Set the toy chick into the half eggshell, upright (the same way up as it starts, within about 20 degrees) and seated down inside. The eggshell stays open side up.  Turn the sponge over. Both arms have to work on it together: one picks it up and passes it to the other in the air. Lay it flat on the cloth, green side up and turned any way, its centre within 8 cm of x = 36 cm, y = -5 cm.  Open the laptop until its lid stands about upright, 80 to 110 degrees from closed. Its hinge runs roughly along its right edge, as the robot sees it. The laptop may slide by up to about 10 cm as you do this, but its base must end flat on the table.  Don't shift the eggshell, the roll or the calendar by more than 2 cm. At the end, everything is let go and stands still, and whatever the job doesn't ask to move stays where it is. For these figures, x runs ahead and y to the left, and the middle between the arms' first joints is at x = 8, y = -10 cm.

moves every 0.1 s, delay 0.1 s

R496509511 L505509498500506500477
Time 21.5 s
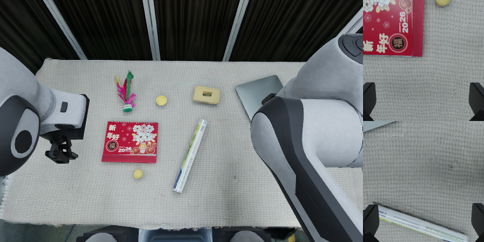C569 R558641294498600498501498400085e560555177 L432642290500600497502497400085e434556173

R491518522500502500500 L509518496500512500477
R489522527 L511522495501512500480
R489520527500502500500 L509521496501512500489
R490516526500502500500 L509519496501513500500
R489517524500502500500 L509519496500512499500
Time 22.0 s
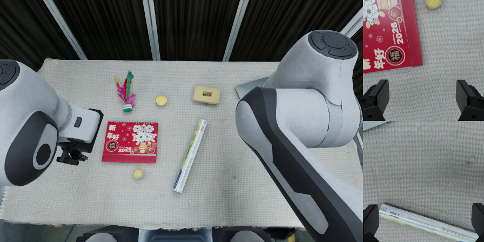C569 R554649304498600499499499400085e559550190 L436651288500600498481498402062e432556173

R489520525500502500500 L510520496500512499500
R490519526500502500500 L510521496500513500500
R490518524500502499500 L510520496501512500500
R489519526500502500500 L509520496501512500500
R489519526500502500500 L509520496500513499500
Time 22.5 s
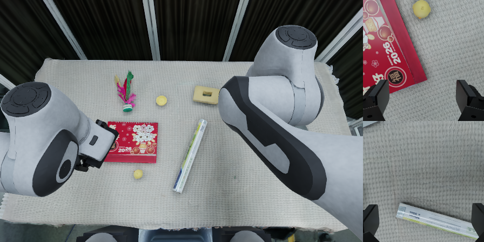C569 R548660316498600499495499400085e558548208 L442661285499600498459498409062e429555175

R491518525500502500500 L510520496500511500500
R490519526500502499500 L510520497500511500500
R490519526500502499500 L510520497501513500500
R490519524 L510520496500512499500
R491519526500502500500 L510521496500512499500
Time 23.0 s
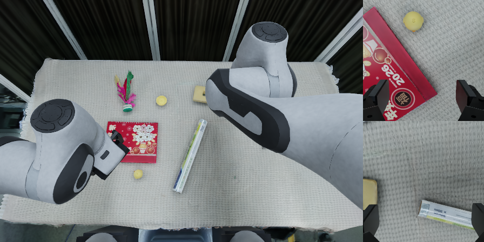C569 R543670329499600499492498400085e556549225 L447671283499600498439498420062e427553180

R491519527501503499500 L510521496500513499500
R490518525 L510520497501512500500
R490520525500502499500 L509520496501512500500
R491519526 L510520496501513500500
R491518525500502500500 L510520496500512499500
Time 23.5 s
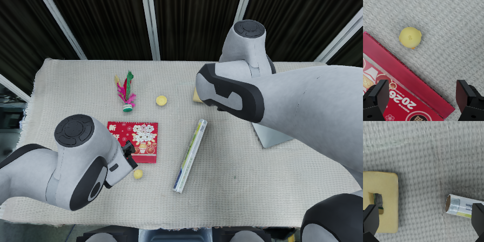C569 R538679341499600499488499401085e555554241 L452681281499600499422499437062e427551188

R490520525 L510520497500512499500
R491518525500502499500 L509519497500512500500
R492517524 L509519496500511500500
R495511515 L506512498500506500500
R497508511500501500500 L504508500500505499500
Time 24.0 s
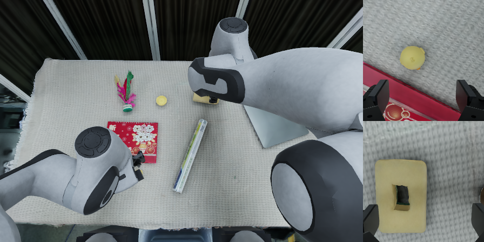C569 R534689353500600499485499401085e553562255 L457691278499600499411499454062e429548199

R497507511 L504508499500506499500
R495510513 L505510498500506500500
R496509511500501499500 L505509498500504500500
R498505508 L503506500501503500500
R498504507 L502505500500503500500
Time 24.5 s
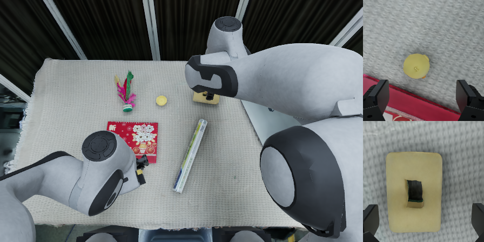C569 R532693358500600499483499401085e552566261 L459695278500600499407500462062e430548205

R498505506 L502506499500503500500
R499506507 L503505499500503500500
R499505506500501500500 L503505500500503500500
R499504505 L501504499
R500502503 L500502500
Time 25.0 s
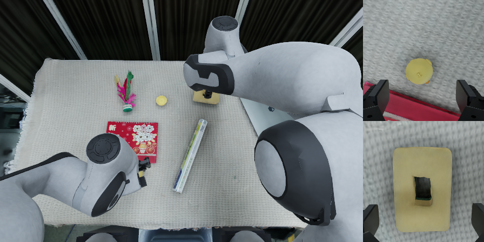C569 R531695361500600499483499402085e552568263 L460697277500600499405499467062e432548208

hold
hold
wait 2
R507513499 L502508500
R513524498 L504514500
R516529499 L504517500
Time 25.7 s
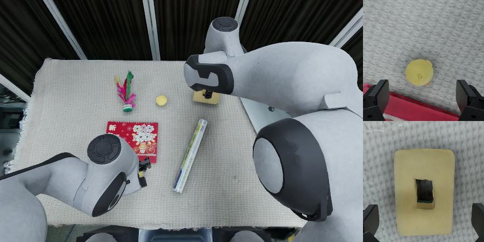C569 R532698361500600499482499402085e552569265 L461699277500600499405499468062e433548210

R512521500 L504512501501500499500
R504513500 L502508500
R500512499 L500508499
R500513500 L499508499
R501511500 L501506501
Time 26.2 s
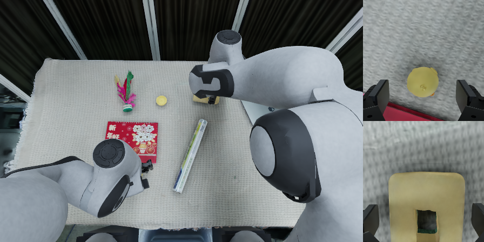C569 R536708360500600499482499402085e552573269 L462705277500600500405500468062e437548219

R501507501 L501505501
R500506500 L501504501
R500507501 L500504500
R500508501 L500504500
R500507501 L500504500
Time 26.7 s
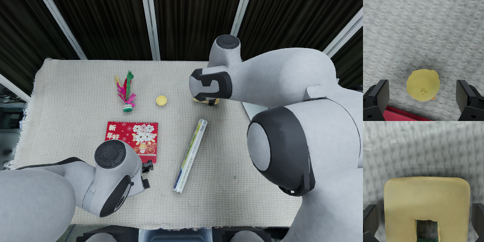C569 R536712360500600499482499402085e552575271 L462707277500600500405500468062e439549223

R500503500500500500460 L500502500500500500460
R501500500500500500460 L501501500500500500460
R501499500500500499460 L501500500500500500460
R501499500500500499460 L501500500500500500460
R500499500500500500460 L500500500500500500460
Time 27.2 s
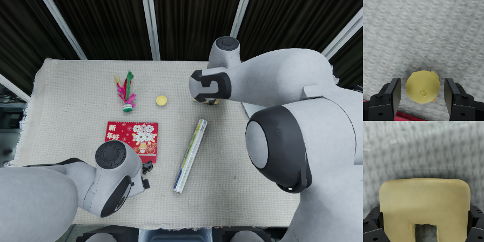C569 R536713361500600499482499402062e552576272 L462708277500600500405500468036e440549224

R500500499500500500460 L500500500500500500468
R500500499500500500460 L500500500500500500476
R500500499500500500460 L500500500500500500476
L500500500500500500476
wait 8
R500477500 L500477501
R500453500 L501454502
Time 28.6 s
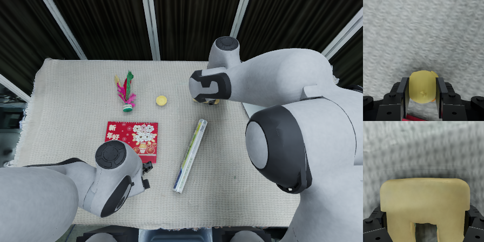C569 R536713361500600499482499402059e552575271 L462707277500600500405500468024e439549223

R497448494500499502490 L503453514499497500490
R494463488499499504490 L505474523499494501490
R493481486499500504490 L508493531499493501490
R493485488500500507490 L509496533499493501490
R491485487501499511490 L508495533500492500490
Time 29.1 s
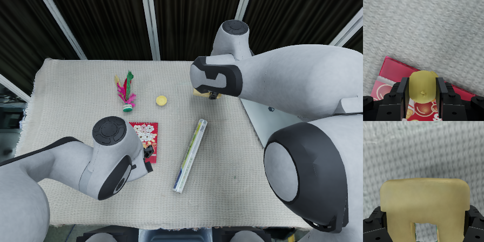C569 R534694357496600500483499401059e554565261 L464692287500600500408500460024e433548212

R492491485501498514490 L508501535499492500490
R496497492501499509490 L507503522499495500490
R492495491501499509490 L506501522500495500490
R488493487501499510490 L506499526500493500490
R489492481501499513490 L509500537500493500490
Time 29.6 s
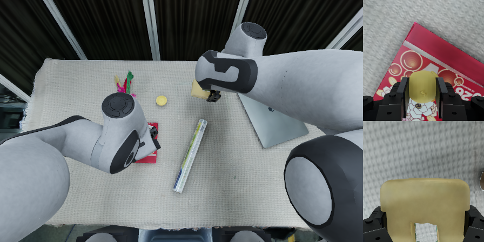C569 R530689351478598501485497401059e558561255 L468692302500600500414500449024e438549222

R495494488501499508490 L507502524499496500490
R492496489501499509490 L506501521500495500490
R489495487501499511490 L506500525500493500490
R488493481501499514490 L509500538500492500490
R494494488501499508490 L507502525499495501490
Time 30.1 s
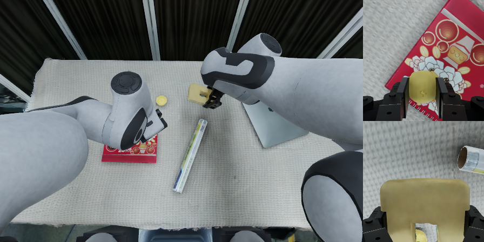C569 R526687344461592502487496401059e560558249 L471692317501600501421501439024e443552233

R491494489501499509490 L506500521499495500490
R488494487501499511490 L506499525500494500490
R489492481501499514490 L508500537500493500490
R494494489501499508490 L505502525499495501490
R491494490501499508490 L505501522499495501490
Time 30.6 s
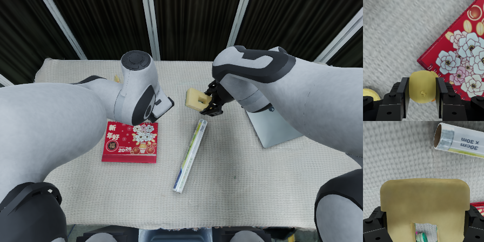C569 R522684336445584502489495401059e561555244 L475693331500600500428500431024e447557244

R488493487501499511490 L506498527500493500490
R489492483502499513490 L508500535500493500490
R495494489502500509490 L506502524499495500490
R493495492501500507490 L504500517499496500490
R492495492501499507490 L504498516500496500490
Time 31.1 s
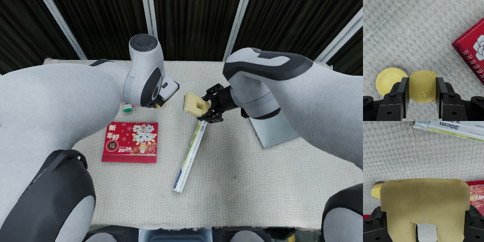C569 R518681330433574502491495400059e561554241 L478693344501600500435500424024e450562252

R494495492501499507490 L504499518500496501490
R496496494501500505490 L503501514500497501490
R495496496501500504490 L502500511
R496496497501500504490 L501499509500498500490
R497496497501500504490 L501500508
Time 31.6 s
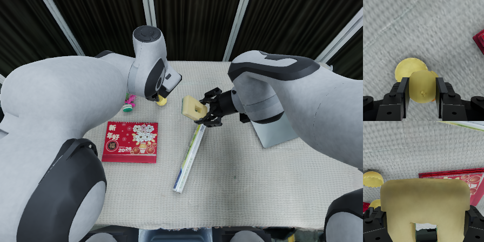C569 R516680326427568502493496400059e561553240 L480693351501600500440500420024e452565256

R498497498501500503490 L501500507499498500490
R496497497500500503490 L501499507
R496497498500500503490 L501499508500499501490
R497498499 L501500505
R499498501
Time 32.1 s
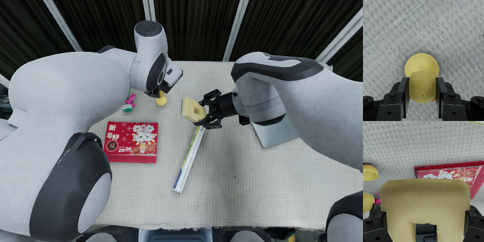C569 R515679324424565502493495400059e561553239 L481693354501600500442500419024e453567258

R499498501
R498498501
R498498501
R499499501
hold
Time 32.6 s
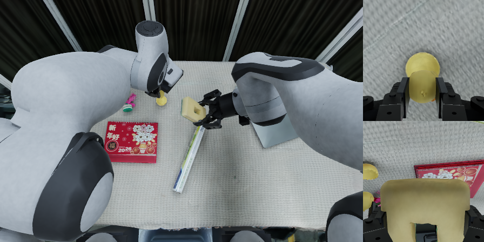C569 R515679324424565502493495400059e561553239 L481693354500600500442500419024e453567259

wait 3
R497497495501499504490 L500515500
R494495489501499508490 L501530501
R495496487501500508490 L501534502
R495496486501499509490 L502525502
R491493484501499511490 L502515502
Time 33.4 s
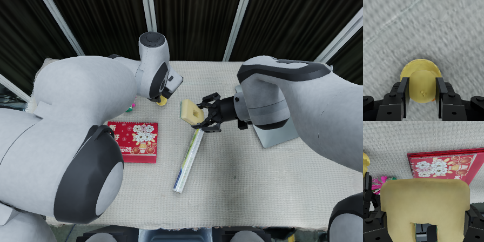C569 R512677321417556502495496400059e562553239 L481703354499600500442499419024e455571262

R491493482501499512490 L501510501
R492495482501499511490 L501507501
R490493482501499512490 L501499501500500499526
R491493483501499512490 L501498501500500499526
R492495482501499512490 L501499500500500499526
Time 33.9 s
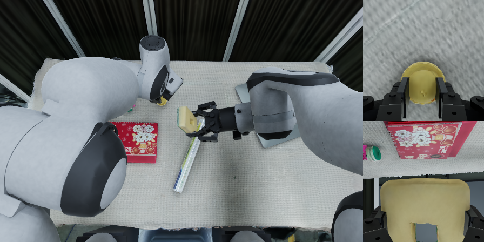C569 R506673312407537501498497400059e563553239 L481706355499600500442500419028e455573264

R492495483501499511490 L501500500500500499519
R492495485501499510490 L501485499500500500540
R494496487500499508490 L500470497500500500537
R495496489500500508490 L500459495500500500535
R497498493500500505490 L499476495500500500528
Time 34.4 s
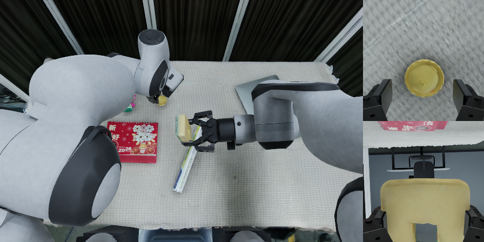C569 R502670304402520500500498400059e565554242 L481698354500600500442500419061e453570261

R495497490501500506490 L500489490498497494520
R493494486501499509490 L501491485496495487512
R491494481501499512490 L501482480495495482500
R492496481501499512490 L501481476495495482500
R495497490500499507490 L505487474494495482500
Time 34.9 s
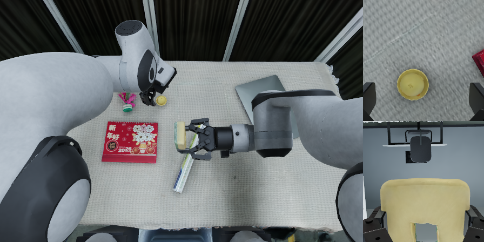C569 R499667297400504499501500400059e567556245 L482689347519598494448505415085e447563254

R498499497 L505488475495495482500
L503485476495495482500
L503484476495495482500
L504486475495495482500
L503486476495494483500
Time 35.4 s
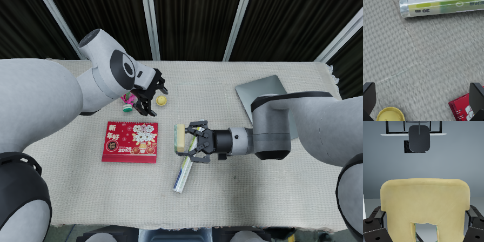C569 R498666296400500498502500400059e569557247 L484682335550586488460511409085e440557247

L503485475495494483500
L504484476496494483500
L503485476496494482500
L502486476495495483500
L502485476495495483500
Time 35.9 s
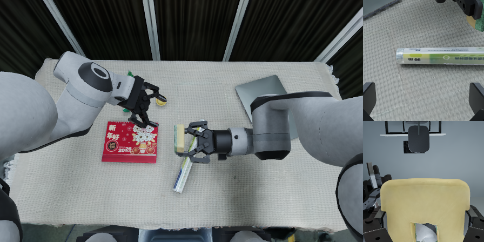C569 R498667295400500498502500400059e569557247 L486674322575565487473512404085e436554240

L502485477495494483500
L502485476496494482500
L501485476496494483500
L502485477495494483500
L502485476495494483500
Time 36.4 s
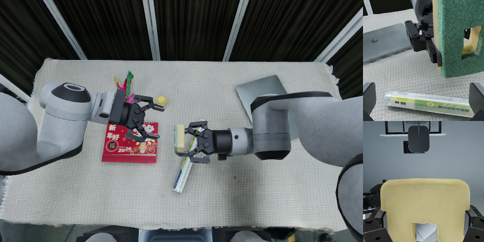C569 R498667295400500498502500400059e569557247 L487666310593537491487509401085e433552236

L501492486497496490500
L500493488498497492500
L502489488497497491500
L501490484497496489500
L498496491499497494500
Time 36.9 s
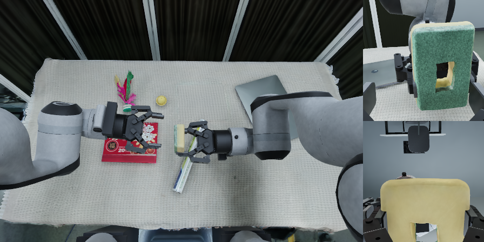C569 R498667295400500498502500400059e569557247 L488660301599516496495504400085e431552235

L501495494499498495500
L501495495498498495500
L500496492498498495500
L499497493499498496500
L500496494499499495500
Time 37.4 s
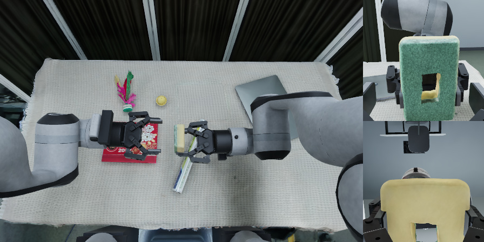C569 R498667295400500498502500400059e569557247 L488658298600506499499502400085e430552235

L501497494499498495500
L500497495498498495500
L500499497
hold
hold
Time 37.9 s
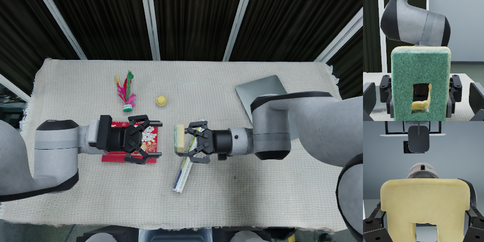C569 R498667295400500498502500400059e569557247 L489656295600499501501499400085e430552236

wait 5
L511500501
L520500501
L524501501
L518501501
L511500501
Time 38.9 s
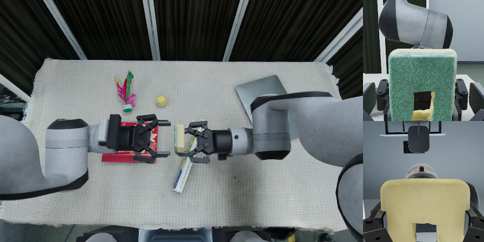C569 R498667295400500498502500400059e569557247 L496656296600499501501499400085e432552236

L510500500
L510501499
L508500500
L508500500
L508500500
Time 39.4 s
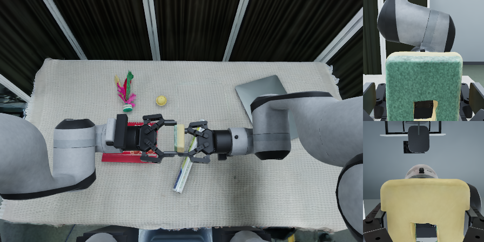C569 R498667295400500498502500400059e569557247 L500656296600499501501499400085e433552236

L508500500
L505500500501500501460
L502500500501500501460
L500500499500500500460
L500499499499500500460
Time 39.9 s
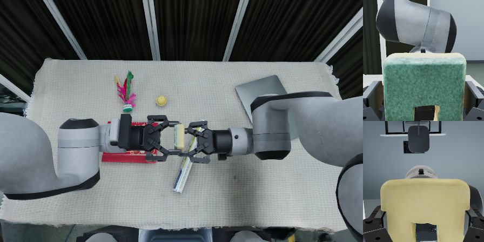C569 R498667295400500498502500400059e569557247 L503657296600500501501500400068e434552236

L500499499500500500460
L501499500500500500460
L501499500500500500460
L501499500500500500460
hold
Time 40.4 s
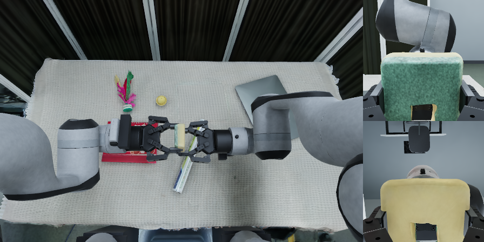C569 R498666296400500498502500400059e569557247 L502657296600500501501500400059e434552236

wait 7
R500501499500500500526
R500501499500500500526
R501501499500500500526
R502500501500501500519
R518500503500501500512 L491504498500500503490
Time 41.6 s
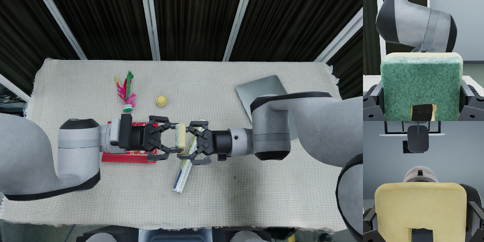C569 R498667295400500498502500400078e569557247 L503656296600500501501500400059e434552235

R533500504 L483507496500500506490
R543500504 L478507495500500507490
R526500503 L486503496500500504490
R515502504503495496500 L494509494499501509490
R514503506506491490500 L496516491499501516490
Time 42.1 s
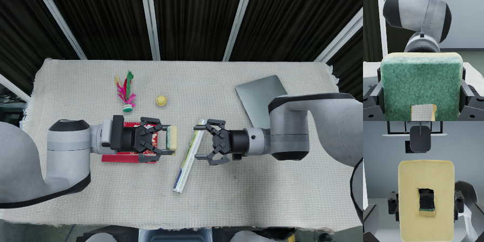C569 R510667296400501498502501400085e573557246 L496659295600509501501500400059e433551230

R520503511507490487500 L495517489500500520490
R519503509507490487500 L495516488500500519490
R515506507507489487500 L495519488500500519490
R515505510507489487500 L495519490500500519490
R516504511507490487500 L495517489499500519490
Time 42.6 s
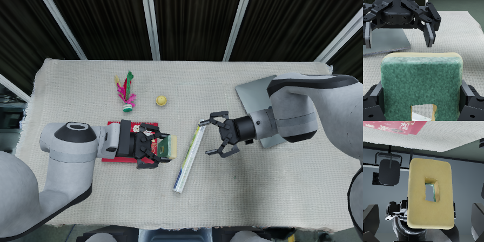C569 R518670299405525480524512404085e570555243 L493668290591542501501500400059e437548215

R516506510507490487500 L494517489499500519490
R516505510507490487500 L494518489500500519490
R516504510507489487500 L494518489500500519490
R516505510508489487500 L494518489499501519490
R515505509508490486500 L494517490499501519490
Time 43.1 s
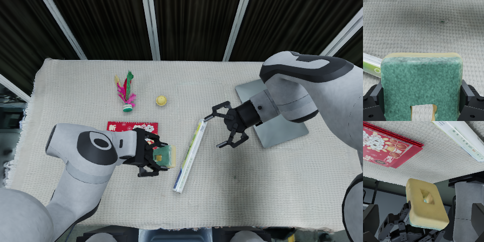C569 R526672304420550467546518413085e567554241 L490677285571570501501500400059e440548203

R516505509507490486500 L493518490499500519490
R517504509507490487500 L493518489500500519490
R516505511507490487500 L493518489500500519490
R516506510508490487500 L494517490500500519490
R515505509508490486500 L493518490499500519490
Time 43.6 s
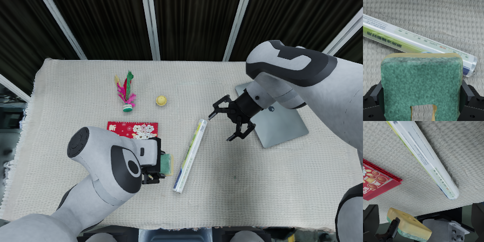C569 R533675309442572462567516427085e564553239 L487686280544590501501500400059e443549199

R516505510508490486500 L493518491499500519490
R517506510507490487500 L493518492499501520490
R516506510507490487500 L493517492500501520490
R516506510508490487500 L494519493500500518490
R515505510508490486500 L494521494500500517490
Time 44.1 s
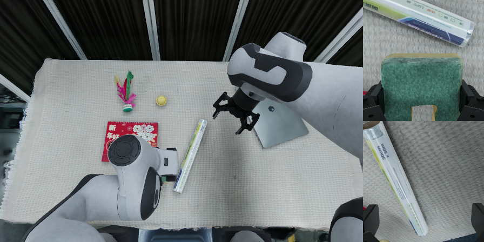C569 R541678313469588465583507445085e561552237 L484695275512599500501500400059e448549203

R515506508507491487500 L496529496499500510490
R516506508507491487500 L499534499
R511504506505495492500 L499526501
R512504506504494491500 L499521500e466507563
R516506509505490489500 L501519500
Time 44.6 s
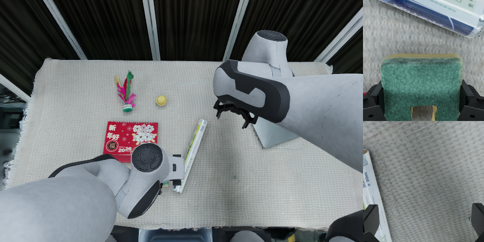C569 R547680317493596473591495460085e559552236 L482707274500600499502499400059e447550225

R520509512505488485500 L501515499e480510541
R519510512504489486500 L500512499e486508530
R520509513503489486500 L498506499500500499526
R520509514503489486500 L500499501501501500526
R520509513503489485500 L500498499500501500526
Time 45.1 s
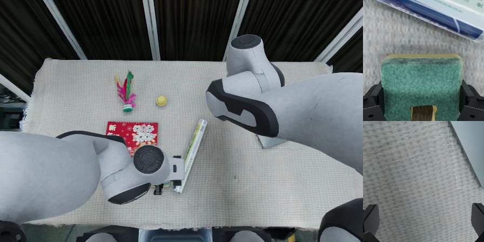C569 R555684322521596481595475480085e559553239 L482711274501600500501500400062e440553237

R519510514504489486500 L500499499500500500519
R517508512504491488500 L498485500500500500511
R515507510503493490500 L498470499
R514507508502493491500 L495458497e552491379
R510505506502496494500 L495463493e544496392
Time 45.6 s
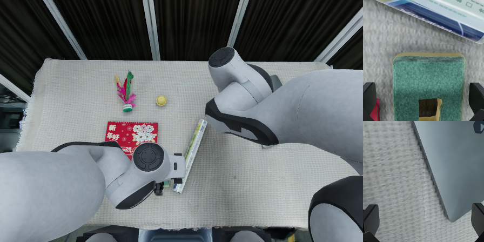C569 R563688328544589492589455496085e558555244 L482708276499600501502501400085e444551227

R509505506502496494500 L495457489499501497500e531503386
R511504507502494493500 L491453487499501495500e518510383
R514507508503493491500 L488449487500502495500e506516386
R510506505502496494500 L494463490500502495500e498515422
R510505506502496494500 L488476493
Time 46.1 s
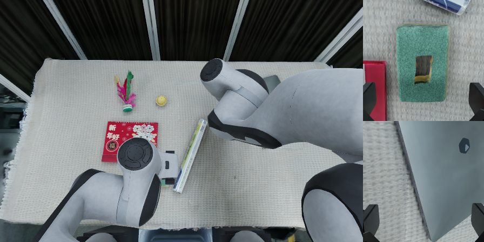C569 R567691331556583501583445505085e558557247 L476690273499600501501501400085e453553188

R510503507502495493500 L480485497
R512505507502495492500 L478477498
R510506506502496494500 L484479494
R512505508503494492500 L492492496
R514506509503492491500 L497499500
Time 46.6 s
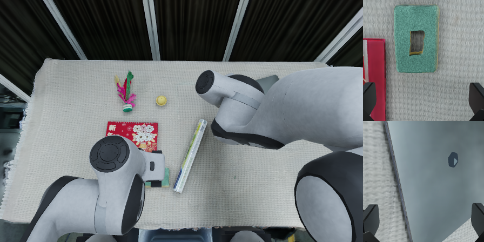C569 R571693334564576509575435512085e558558251 L469680271500600500501500400085e450560168

R513508507502493491500 Le506501501
R509504505501497495500 Le507503499
R507501505502498496500
R507501505502497496500
R509504504502497495500
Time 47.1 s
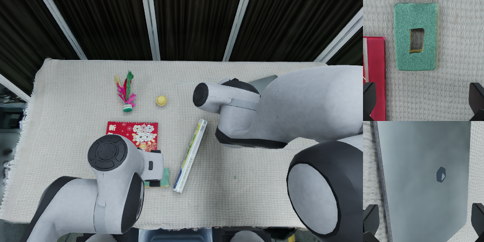C569 R575695336571568519566427517085e557560254 L468680271500600500501500400085e451561168

R509505504502497495500
R509503506502496495500
R508503505501497495500
R506502502 Le506504496
R503501501 Le506504497
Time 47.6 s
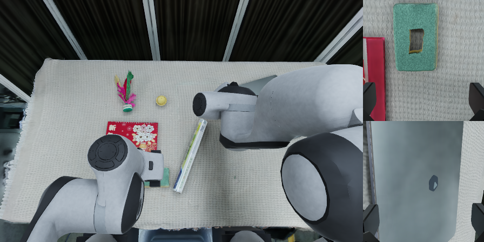C569 R578697338575562525558421521085e557562256 L469680271500600500501500400085e452561168

R502499501
R504499501
R504499501
R503499501
R502500500
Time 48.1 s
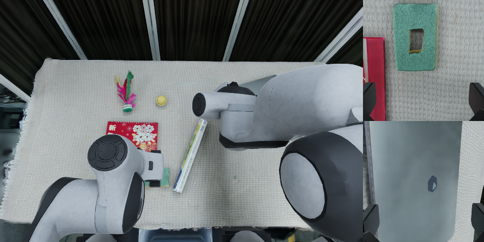C569 R578697338575561525558421520085e557563257 L468680271500600500501500400085e453562167

hold
hold
R501508500
R501514500
R501517501
R501512502
